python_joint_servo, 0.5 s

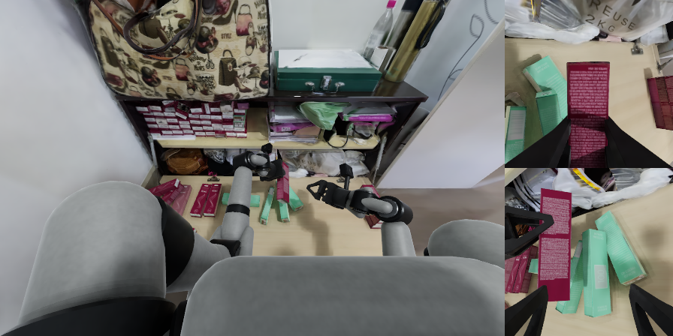R joints 29 14 19 -140 53 68 -1, 455 -170 197, 69 46 -56, 7 -81 -58, 69. L joints 3 -14 -9 -98 23 69 0, 566 -58 170, 43 -61 -67, -19 -79 59, 24. Torso joints 11. Base. Camera 65 61 719, 70 0 -72, 0 -100 0
right.servo_j([0.515, 0.245, 0.328, -2.440, 0.921, 1.192, -0.014])
right.gripper.move(0.069)
left.servo_j([0.049, -0.236, -0.152, -1.706, 0.408, 1.209, 0.005])
left.gripper.move(0.024)
torso.move(0.011)
base.move(0.000, 0.000, 0.000)

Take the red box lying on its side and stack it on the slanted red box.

right.servo_j([0.530, 0.245, 0.333, -2.431, 0.932, 1.163, -0.052])
right.gripper.move(0.070)
left.servo_j([0.062, -0.284, -0.179, -1.663, 0.408, 1.149, -0.003])
left.gripper.move(0.018)
